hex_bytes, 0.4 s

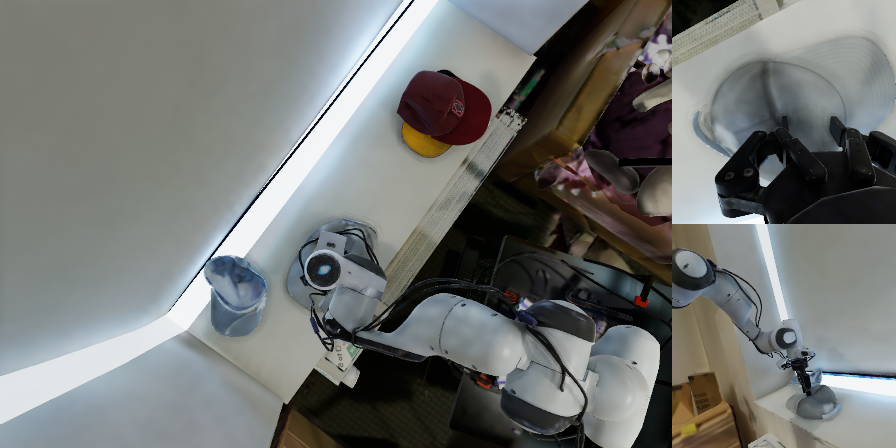R -31 1290 -23, 1 100 0, -86 1 -51, 55. Camera 1347, 0 100 8, 100 0 0

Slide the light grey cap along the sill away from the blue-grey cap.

6AA5EB7FB8008008005EA
